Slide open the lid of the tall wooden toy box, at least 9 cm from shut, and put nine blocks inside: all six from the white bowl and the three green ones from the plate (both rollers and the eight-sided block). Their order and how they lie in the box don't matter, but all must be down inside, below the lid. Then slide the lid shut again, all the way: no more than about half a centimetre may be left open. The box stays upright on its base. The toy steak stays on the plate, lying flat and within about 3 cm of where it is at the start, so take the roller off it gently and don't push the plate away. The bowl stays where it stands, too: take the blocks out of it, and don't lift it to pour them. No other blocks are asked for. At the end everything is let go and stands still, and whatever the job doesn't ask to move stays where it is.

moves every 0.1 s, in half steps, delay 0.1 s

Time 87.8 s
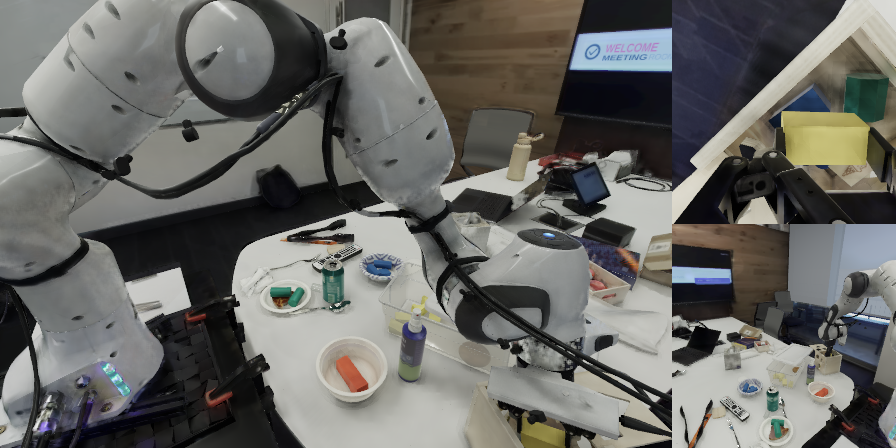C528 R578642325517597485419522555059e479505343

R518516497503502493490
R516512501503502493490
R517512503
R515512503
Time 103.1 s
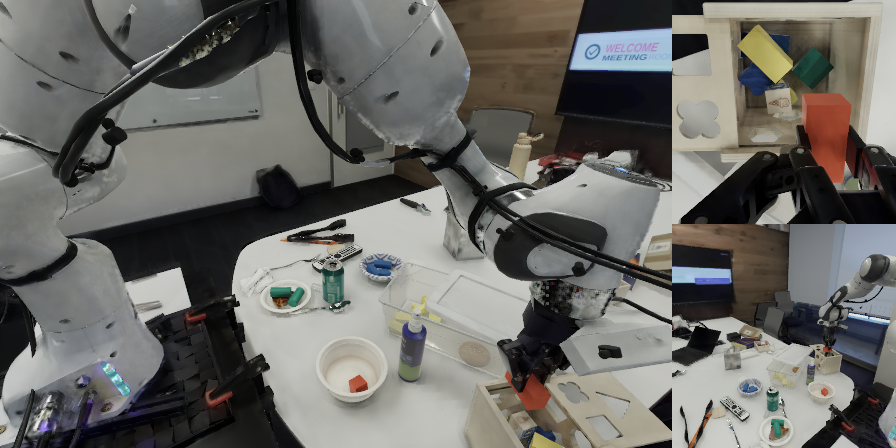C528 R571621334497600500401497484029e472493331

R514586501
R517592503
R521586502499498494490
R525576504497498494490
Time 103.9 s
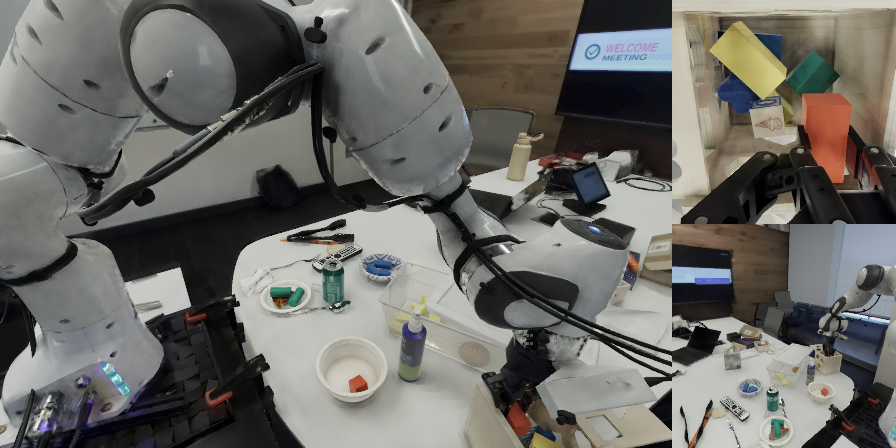C528 R568639334497600502401497484029e476501331

R516514497495498495490
R516510497495498495490
R516510497495498495490
R516510497495498495490
R516510497495498495490
R516510499495498495490
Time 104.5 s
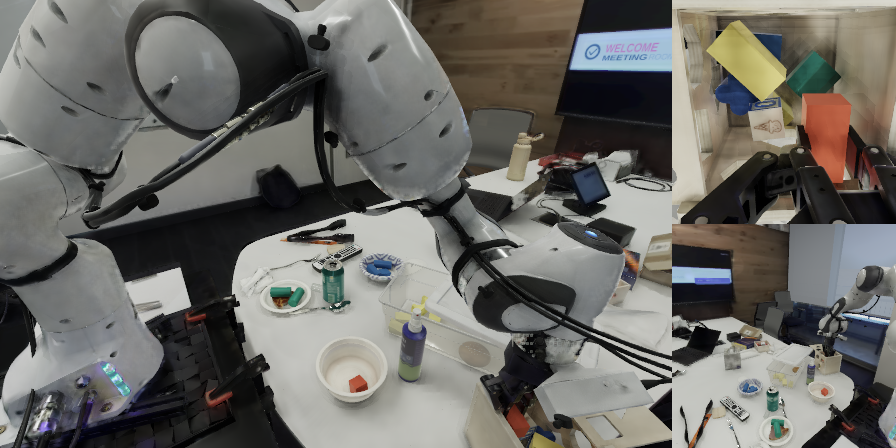C528 R568640334497600502401498484029e477502331

R512510500497498494514
R508510501497500496507
R506510499500500498507
R504506499
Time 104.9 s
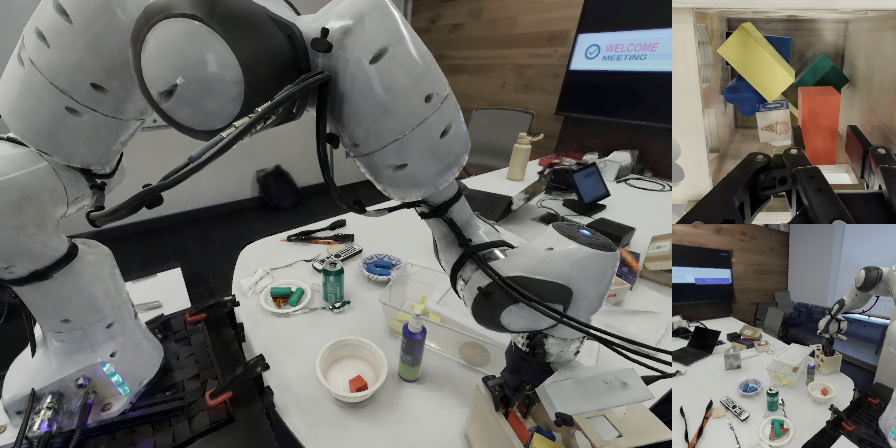C528 R570640334500600500402500482036e477503331

R502506498
R502504498
R502504498
R500504498
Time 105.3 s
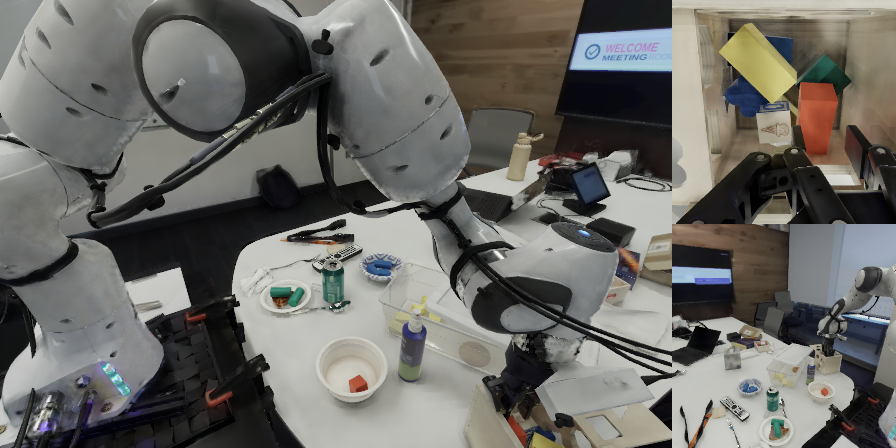C528 R570640334500600500402500482036e477503331

hold
hold
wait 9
R496502503
R496502503
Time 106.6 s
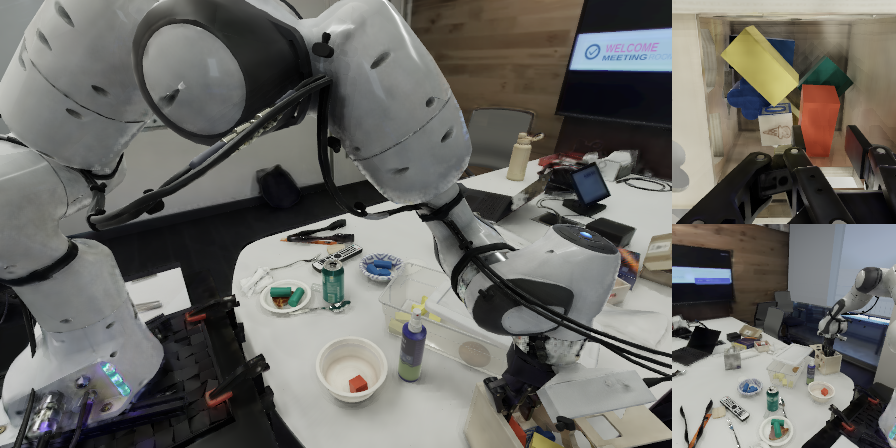C528 R570641334500600500401500483036e477503331

R490478502
R482454503
R478414504
R475372507
R449332521
R421308534
R382322554499492504500
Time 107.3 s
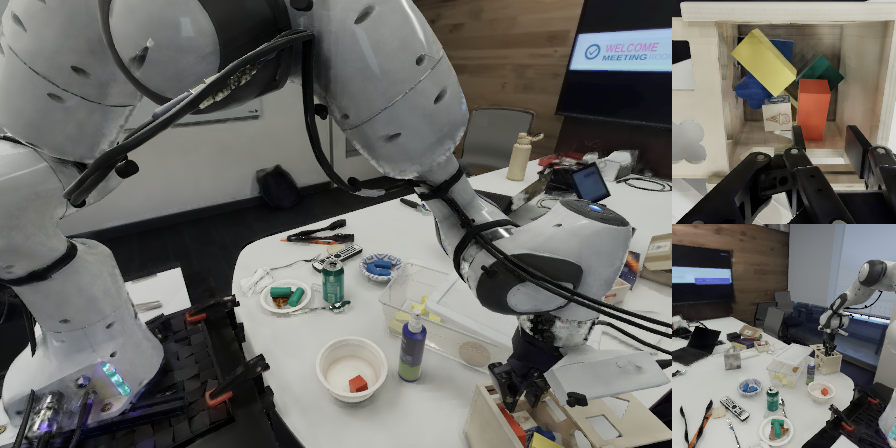C528 R570629334501600500402501483036e472495331

R352344569499488504500
R323390580501482504510
R304426584501476504510
R297472581502472502507
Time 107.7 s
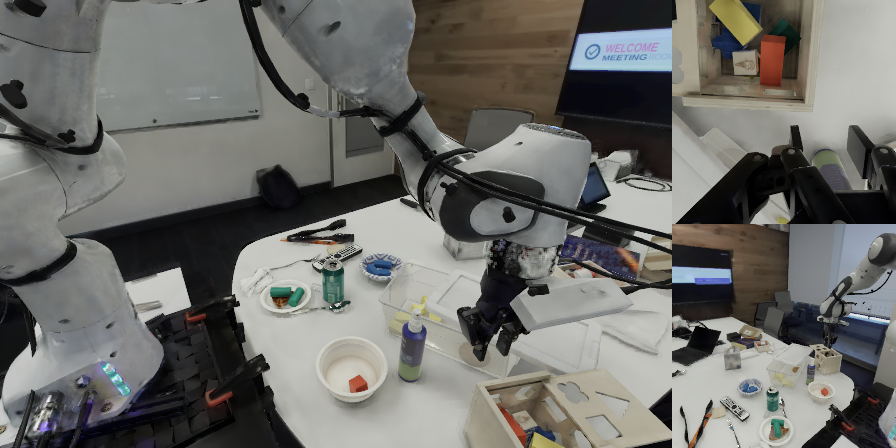C528 R555610343500600499403499476042e459477334

R301502578502468500500
R313542570504466497500
R328566563501466496500
R355596552501468496500
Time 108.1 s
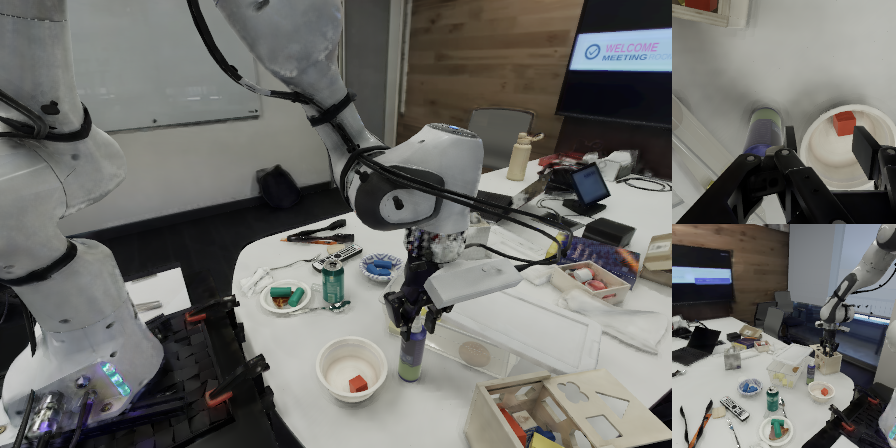C528 R528615355497600500408498462046e449468338

R378618544499472496500
R414630530499482496500
R441638523501490496500
R468618516
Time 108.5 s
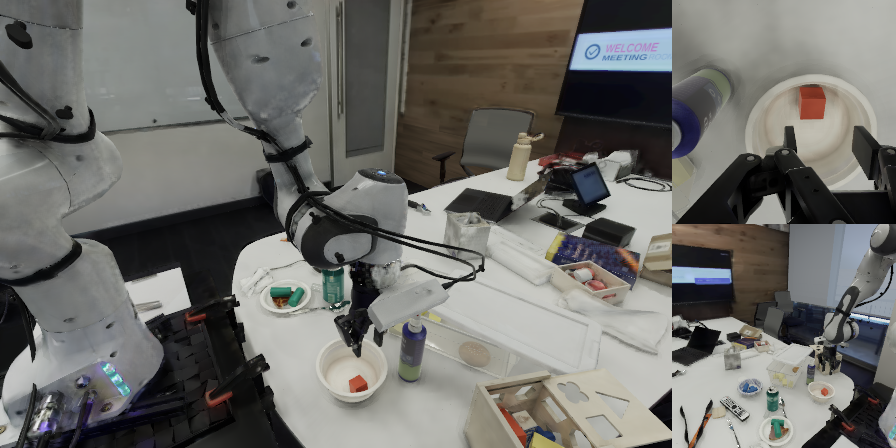C528 R509633362498600500414498449046e454472341

R487596508
R505554503
R518522501
R522498500497500494500
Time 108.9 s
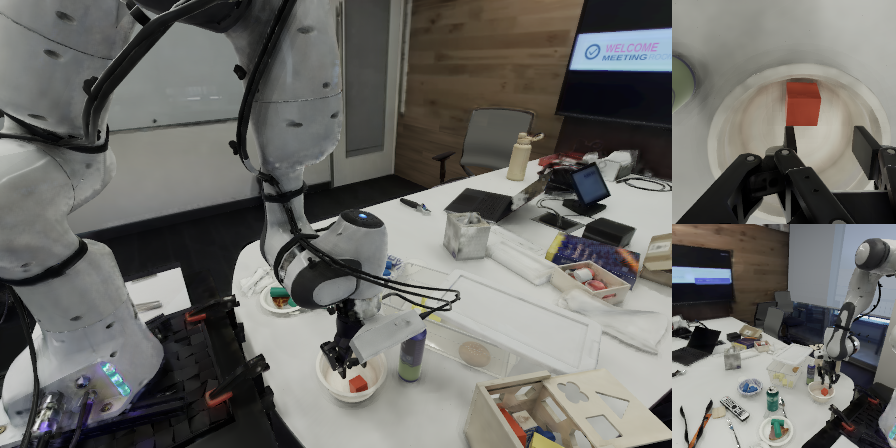C528 R504648364497600501415498448046e464482345

R522488500497500494500
R518486499497502494500
R514486500
R512488498
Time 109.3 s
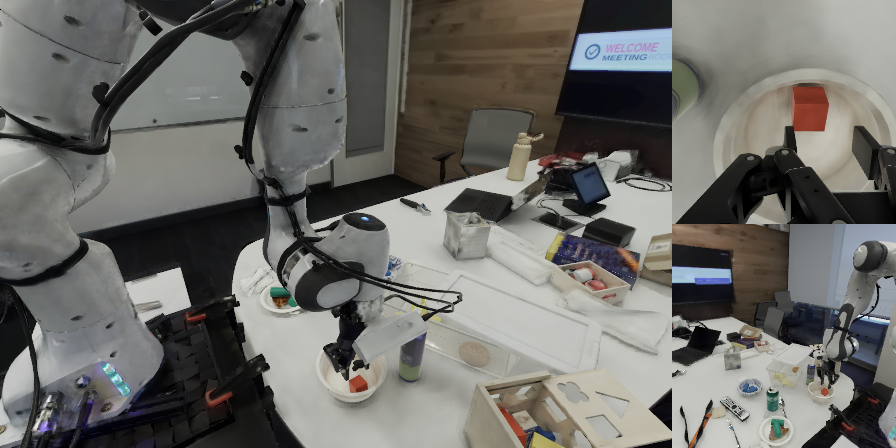C528 R505649364498600501415499448046e465483346

R506488499
R504488499
R500490498
R498494498
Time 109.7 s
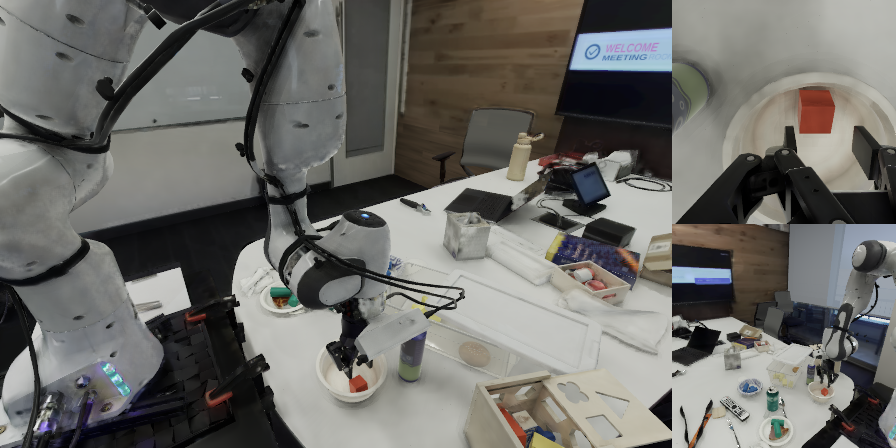C528 R507648364500600500414500448046e465482347

R493496497
R491498497
R492500499
R496500499
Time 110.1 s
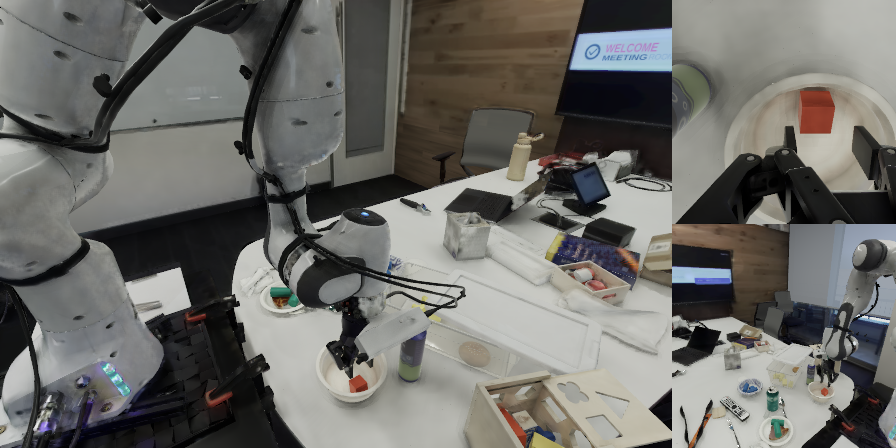C528 R507647364500600500414500449046e464482347

hold
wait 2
R506520501
R514540501500502500500
R514560501500504500500
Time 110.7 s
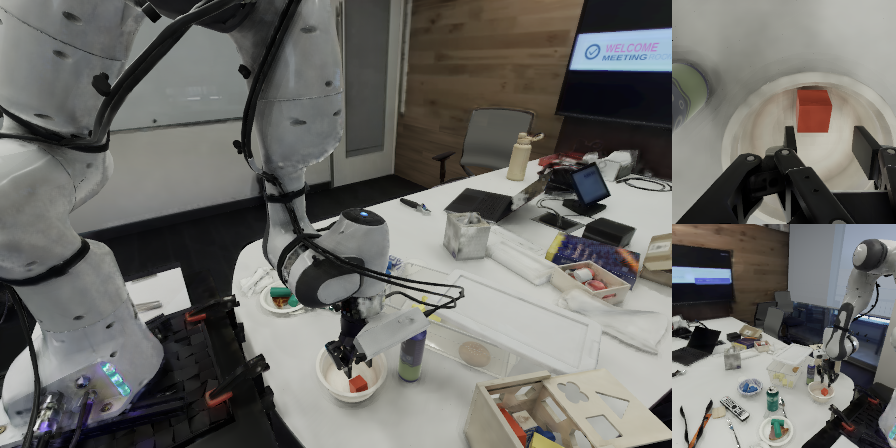C528 R506647363500600500414500449046e465482347

R515578503
R513582506
R512578508
R505556507
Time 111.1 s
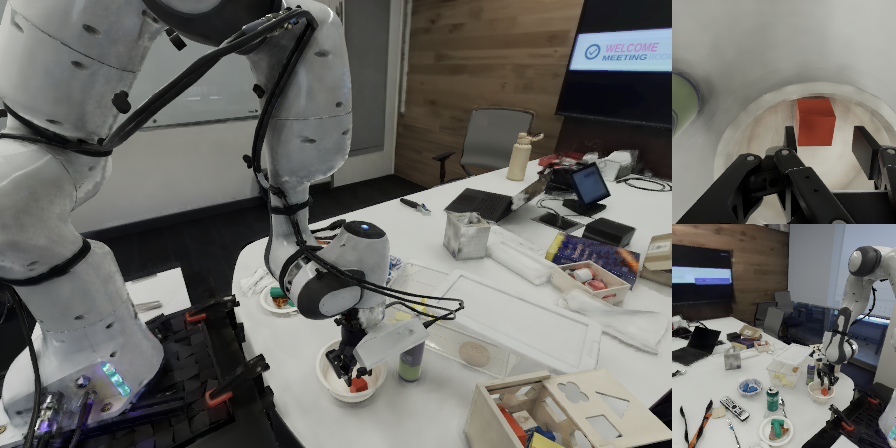C528 R506654363499600500413499450046e468487349

R501536504
R503522504
R507516503
R507514503
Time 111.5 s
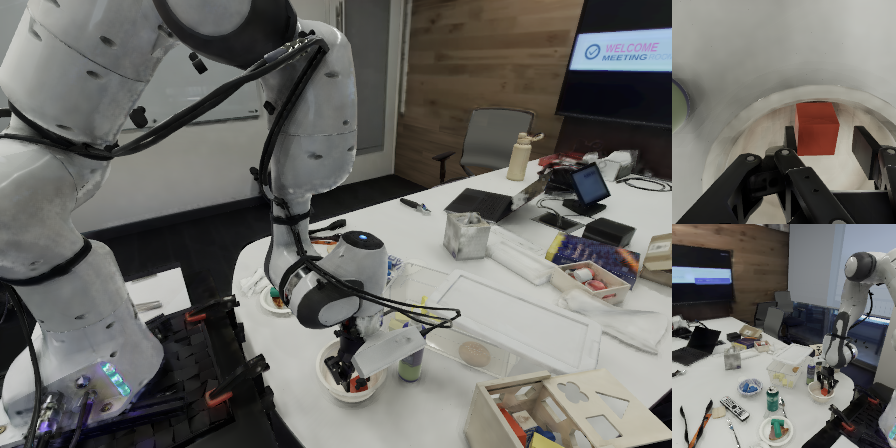C528 R506657363499600500413499450046e471490350

R507514503
R505514503
R505514503
R505514503502502500460
R505514503500502500460
R504510501500500500460
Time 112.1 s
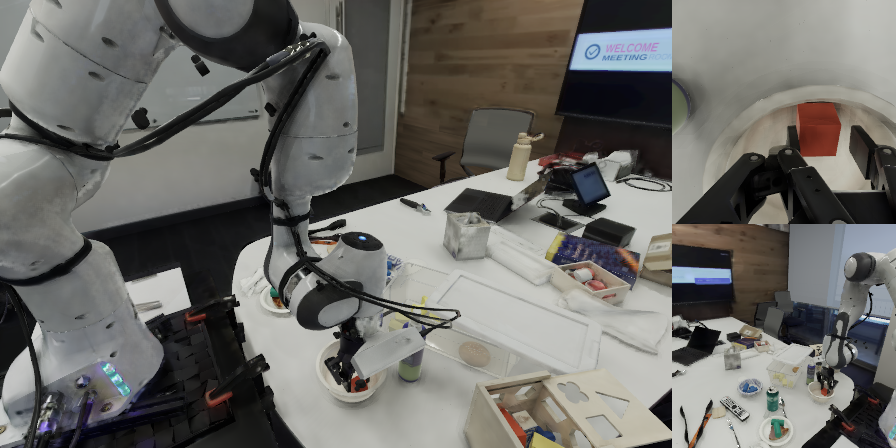C528 R506658363499600500413499450037e471491350

R504506501500500500468
R504504501500500500473
R502504502500500500473
R502504500500500500473
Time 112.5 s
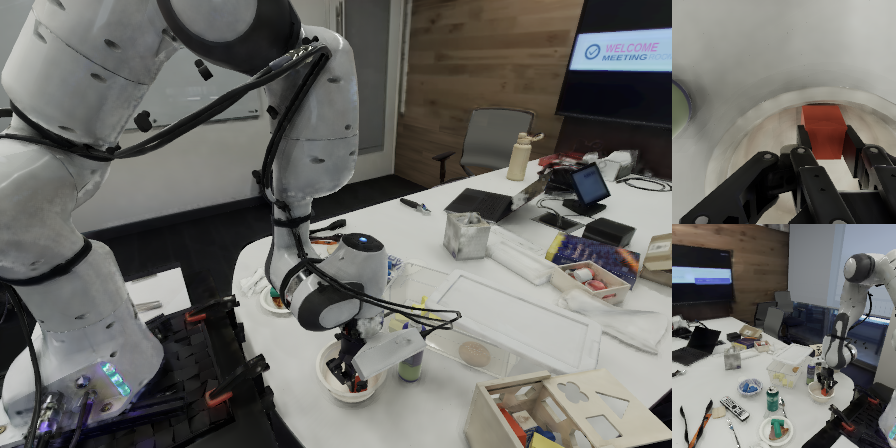C528 R506658363500600500413500451028e471491350

R500504500
R500504500
R500504500
R500504500
R489482498
R479460496
R477426496
R477392496
R486354490
R493330481
R519332460498514502490
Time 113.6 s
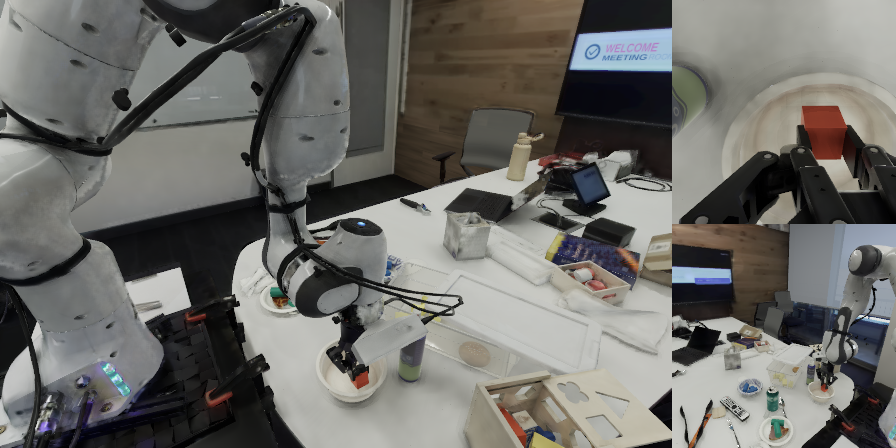C528 R507649365501600501413502451028e466484348

R542342442500526502490
R555376435502552502490
R562408438505568503490
R558438451506582501490
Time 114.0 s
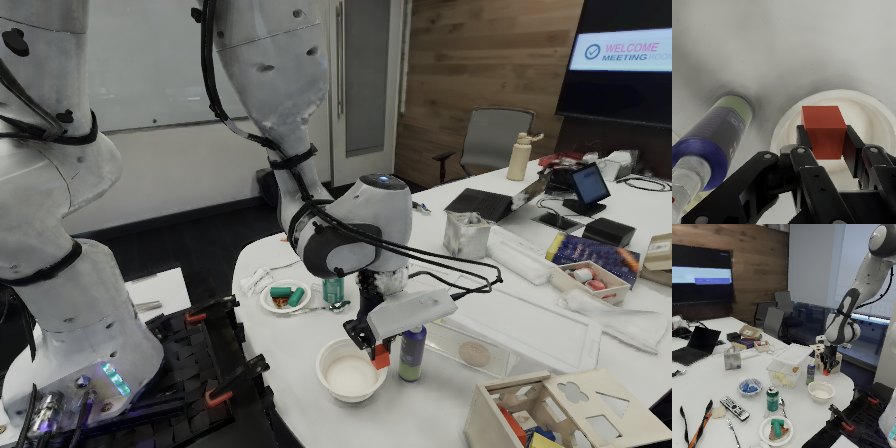C528 R518629358504600502406504468028e454472340

R554456462508590501490
R547468467508594501490
R541474468506596499490
R539478469506598499490
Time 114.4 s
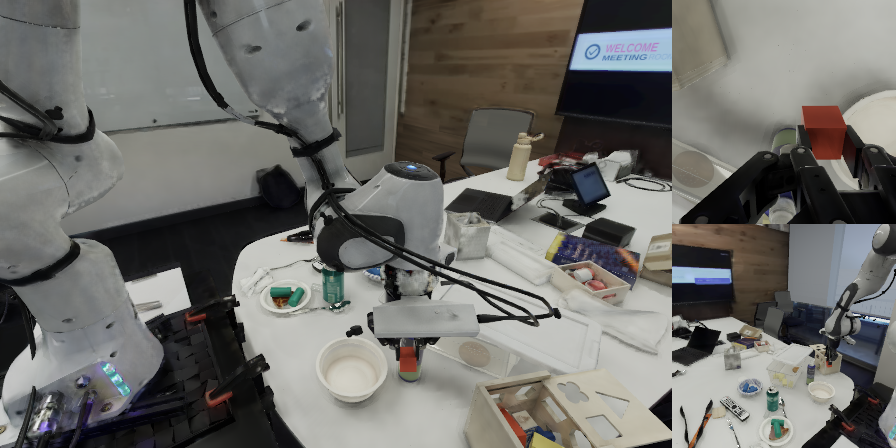C528 R528623351508600503401508513028e452470339

R540482475506598497490
R542486476505598495490
R544490476503598493490
R546492475503600491490
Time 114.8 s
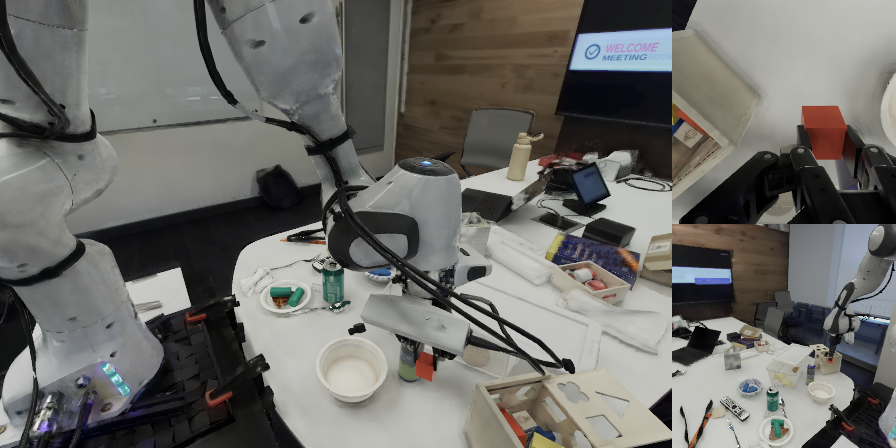C528 R535621345512599499420510559028e453471342

R549494477501600492490
R548494475501600492490
R550496475499600492490
R552498472497600494490
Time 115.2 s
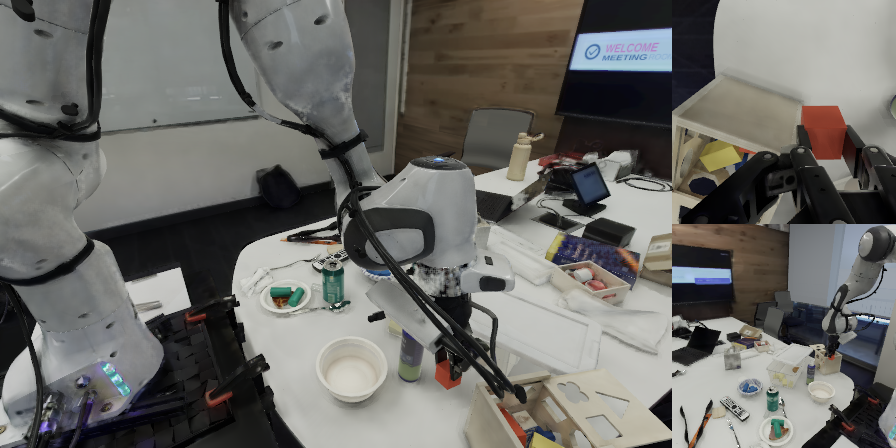C528 R543620341515598491459515590028e456473349

R550500471497600496490
R553502468498600498490
R556502463496600501490
R566506458496598501490
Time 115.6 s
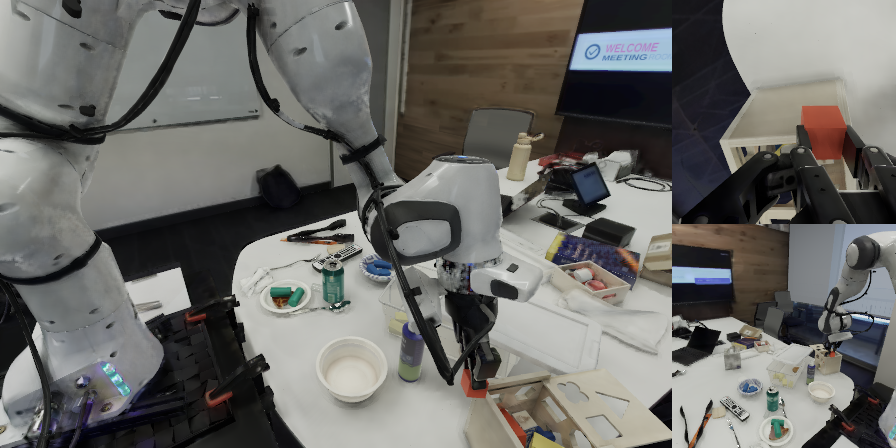C528 R552619336514597481508518598028e459478358

R575508452496596503490
R590510445496576503490
R601514439499558504490
R590516447501536506490
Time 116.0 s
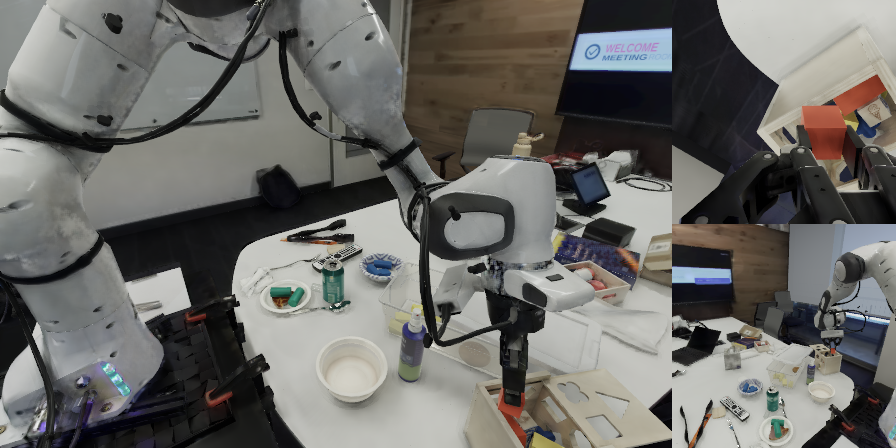C528 R566619327506596472552521583028e467489363

R573518456505522507490
R542516476507512507490
R519512493507508507490
R501508508509506506490
